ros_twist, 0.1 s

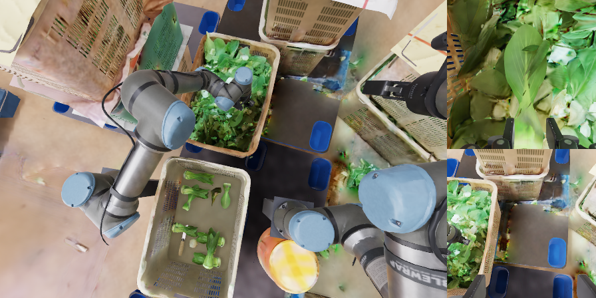R 369 -446 1077, 48 1 -88, -1 -100 -2, 88. L 549 -105 461, 0 0 -100, 40 92 0, 34. Camera 99 -133 1533, 17 8 -98, 16 -99 -6

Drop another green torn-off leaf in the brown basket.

right_twist: {linear: {x: 0.000, y: 0.000, z: 0.000}, angular: {x: 0.00, y: 0.00, z: 0.00}}
right_gripper: {position: 0.088}
left_twist: {linear: {x: -0.001, y: 0.001, z: 0.015}, angular: {x: 0.00, y: 0.00, z: 0.00}}
left_gripper: {position: 0.066}
